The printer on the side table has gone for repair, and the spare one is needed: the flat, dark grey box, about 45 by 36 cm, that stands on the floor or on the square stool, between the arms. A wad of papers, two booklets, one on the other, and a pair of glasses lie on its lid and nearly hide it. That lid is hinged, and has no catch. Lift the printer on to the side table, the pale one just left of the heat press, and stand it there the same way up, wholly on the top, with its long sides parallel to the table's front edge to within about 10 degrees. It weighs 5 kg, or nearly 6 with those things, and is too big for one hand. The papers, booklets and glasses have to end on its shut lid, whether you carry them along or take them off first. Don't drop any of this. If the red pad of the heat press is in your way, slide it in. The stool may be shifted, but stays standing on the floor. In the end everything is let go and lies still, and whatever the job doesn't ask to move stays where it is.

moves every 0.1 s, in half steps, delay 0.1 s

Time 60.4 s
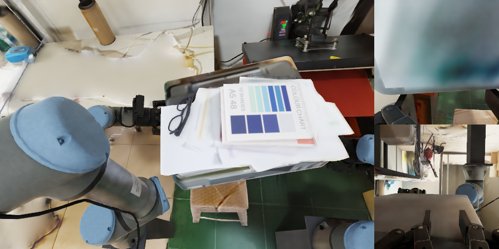C560 R572670310402519505496503400036 L468671354596527507507499400087

R500496504 L500496504
R500496504 L500496504
R500494504 L500496504
R500492506 L498494504
R498490508 L498492506
R497488510502502498500 L496488508
R495484514 L493486512
R493482514502502496500 L493484512
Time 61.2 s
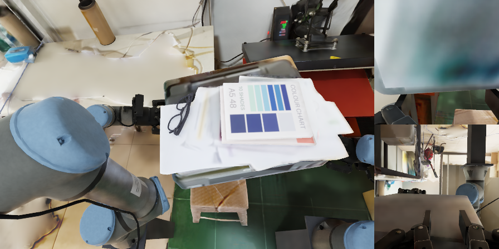C560 R572669311402520505495503400036 L468671355596527507507499400087

R493478516 L491482514502498502500
R493476518502500496500 L491478515
R491472519 L489474517
R491470523502500494500 L489472519
